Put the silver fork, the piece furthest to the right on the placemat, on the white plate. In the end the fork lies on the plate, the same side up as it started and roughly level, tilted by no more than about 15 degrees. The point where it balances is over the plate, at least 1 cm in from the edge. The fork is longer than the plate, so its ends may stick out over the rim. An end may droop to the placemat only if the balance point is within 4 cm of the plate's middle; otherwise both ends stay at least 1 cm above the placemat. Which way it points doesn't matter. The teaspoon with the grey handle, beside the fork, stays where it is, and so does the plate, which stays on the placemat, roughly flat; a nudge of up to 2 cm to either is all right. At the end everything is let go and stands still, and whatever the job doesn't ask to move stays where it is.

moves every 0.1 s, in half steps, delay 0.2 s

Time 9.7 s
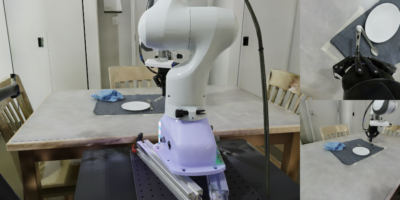C515 R521580564500600500414500551009e527436478

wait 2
R474498497500490500492
R451494490500480500492
R409490477500462498492
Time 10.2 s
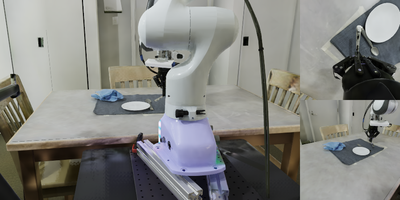C515 R521580564500600500413500550009e526436478

R378486467500450498492
R362490457501442496492
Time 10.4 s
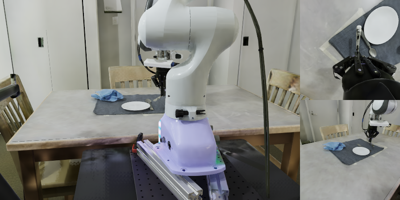C515 R516580564498600499410499544009e525436478

R356494454503438495492
R380512459503452495492
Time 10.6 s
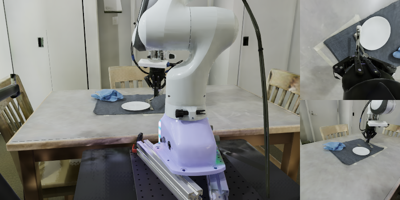C515 R504580561498600499405498531009e523435478

R403530466503468495492
R443544480503482495492
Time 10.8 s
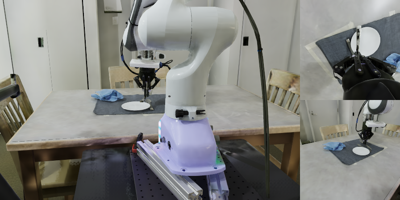C515 R493580558498600498402498517009e520435477

R470556496505490495492
R491556506507496497492
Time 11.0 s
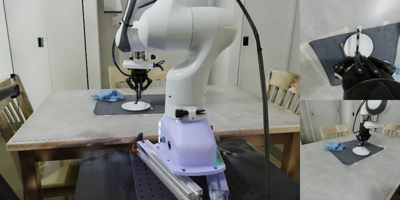C515 R486582554499600497401499511009e518435477

R499550514507500497492
R503538517507502497492
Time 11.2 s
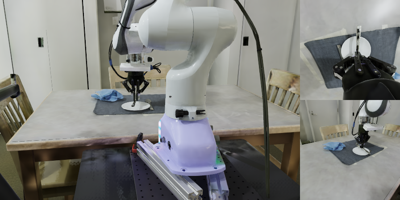C515 R485585553499600497400499509009e517437479

R502526519507502495492
R502516521509502496514
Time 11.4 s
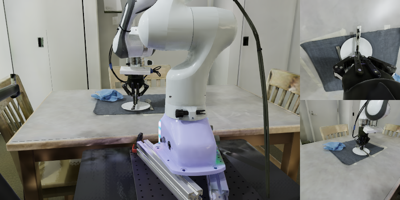C515 R485588552498600496400499509009e516438480

R502512521509502496512
R500512520509502496528
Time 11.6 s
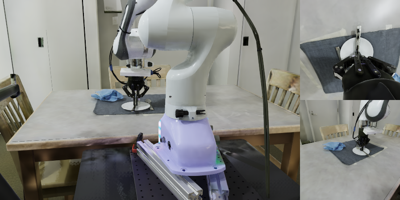C515 R485589552498600496400499509009e516439481

R500512518507502495525
R500500518507502495520
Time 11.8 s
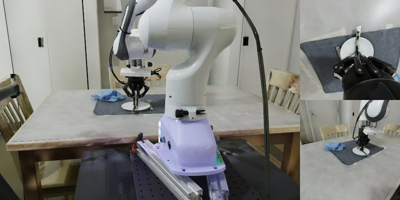C515 R485589553498600497400499509020e516439481

R500488518507502495511
R501454516507502495500
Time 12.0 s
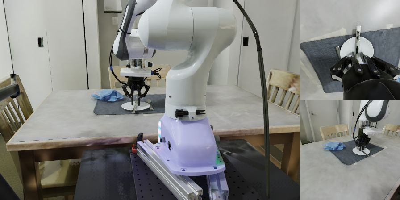C515 R485589553498600497400499508037e516439481

R501422515507502495500
R502398509505502495500
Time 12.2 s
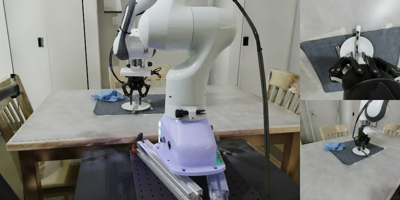C515 R485588554498600498400498508041e516438480

R502386500
R501414494
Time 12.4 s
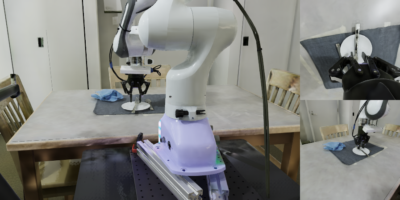C515 R485582556499600499400499508041e517436478

R502448488
R505480487
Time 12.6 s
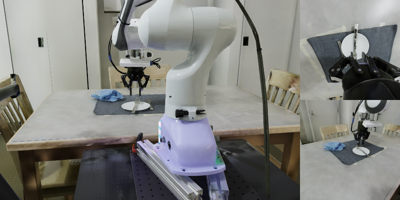C515 R484574557500600500400500508041e517433474

R505498487
R504502489
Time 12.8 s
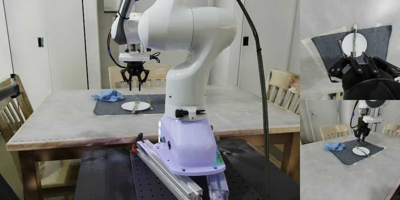C515 R484571556500600500400500508041e517431472

R502500492
R501498496
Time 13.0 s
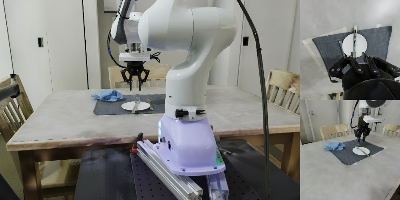C515 R485572556500600500400500508041e517431471

hold
R498496500
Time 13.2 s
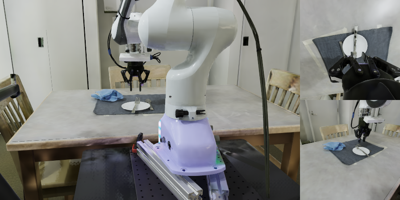C515 R485572555500600499400500508041e517431471

hold
hold
hold
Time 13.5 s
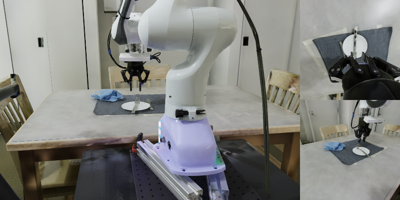C515 R485572555500600500400500509041e517431471

hold
hold
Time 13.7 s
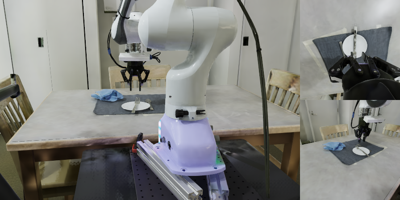C515 R485571555500600500400500509041e517431471

hold
hold
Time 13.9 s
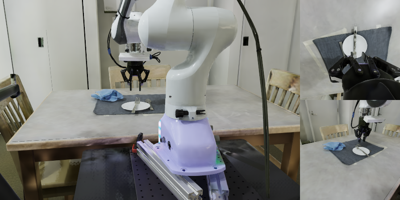C515 R485571555500600500400500509041e517431471

hold
hold
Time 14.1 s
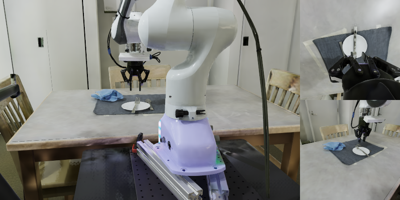C515 R485571555500600500400500510041e517431471

hold
hold
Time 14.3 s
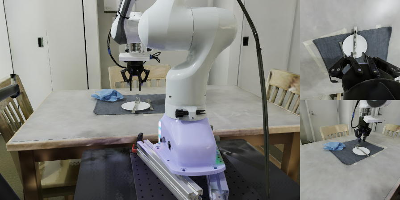C515 R485571555500600500400500510041e517431471

hold
hold
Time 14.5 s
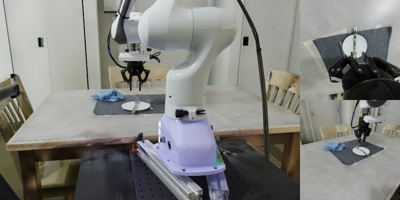C515 R485571555500600500400500510041e517431471

hold
hold
